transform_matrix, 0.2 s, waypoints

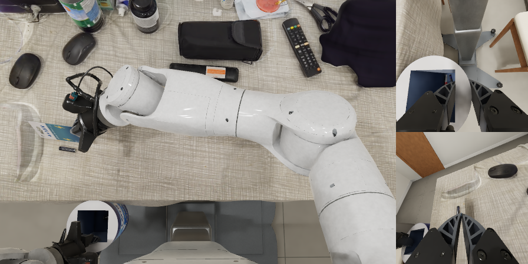R 282 270 94, -13 71 -69, 94 -13 -31, 1. L 1 241 -26, 7 -34 -94, -100 1 -7, 27. Camera 153 0 849, 16 -2 -99, 0 -100 2
right matrix: 0.310 0.941 -0.133 0.282 0.690 -0.127 0.713 0.270 0.654 -0.313 -0.689 0.094; gripper: 0.001
left matrix: -0.036 -0.997 0.066 0.001 -0.941 0.011 -0.339 0.241 0.338 -0.074 -0.938 -0.026; gripper: 0.027

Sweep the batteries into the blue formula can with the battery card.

right matrix: 0.311 0.941 -0.133 0.282 0.691 -0.127 0.712 0.270 0.653 -0.313 -0.690 0.094; gripper: 0.000
left matrix: -0.035 -0.997 0.066 -0.002 -0.941 0.011 -0.338 0.248 0.337 -0.074 -0.939 -0.026; gripper: 0.000
